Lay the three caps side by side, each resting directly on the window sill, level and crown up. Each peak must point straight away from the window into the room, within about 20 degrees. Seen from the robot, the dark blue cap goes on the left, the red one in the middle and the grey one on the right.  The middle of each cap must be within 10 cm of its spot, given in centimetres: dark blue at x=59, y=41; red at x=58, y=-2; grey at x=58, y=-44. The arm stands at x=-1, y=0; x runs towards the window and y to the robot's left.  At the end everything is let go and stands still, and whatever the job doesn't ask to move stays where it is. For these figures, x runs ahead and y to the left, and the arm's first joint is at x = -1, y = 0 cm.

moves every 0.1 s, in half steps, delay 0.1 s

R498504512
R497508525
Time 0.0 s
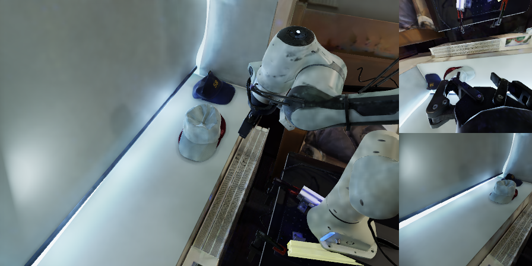C548 R538651387490598520444511418087e648568315

R491518564498504500500
R486526601498508502500
R480536646494520503500
R474546675490532501500
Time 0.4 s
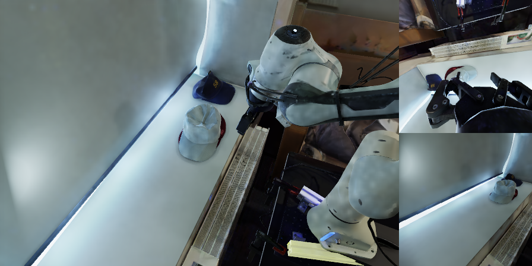C548 R537653394489598519441509420087e643565318

R469554694486544504500
R464560703484552504500
R460562704483560508500
R456564702483566510500
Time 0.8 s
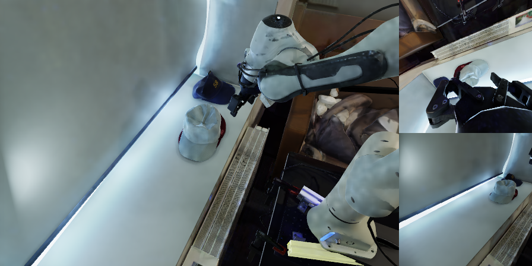C548 R535659419489598515424501434087e625558331

R454562702484568512500
R456562702486568514500
R456560704488568516500
R458560704488566516500
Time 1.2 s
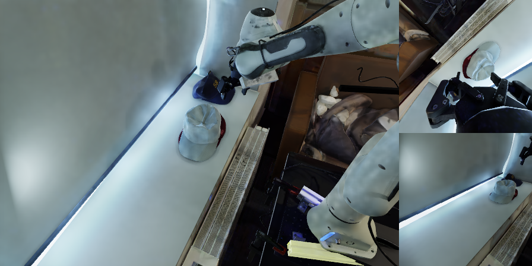C548 R531668447486598511407491464087e604557350

R458560704490566518500
R458560706492568517500
R459562708495568519500
R459562708497568521500
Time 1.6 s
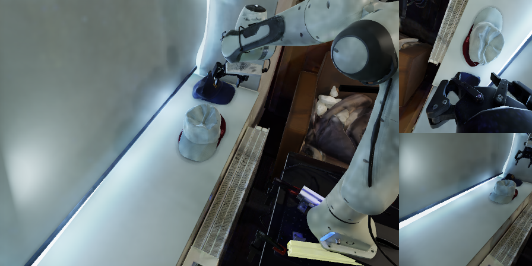C548 R527675471481598511402482493087e590564366

R459562708501562518500
R459562708500556516500
R460556689502540512500
R464552671501528510500
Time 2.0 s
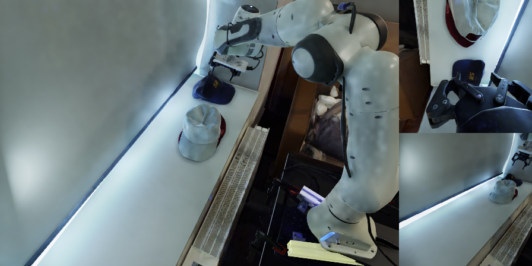C548 R523683503476595518408472527087e578580385

R467542626499516506500
R473530593497510507500
R478516556495506505500
R482506529495502505500
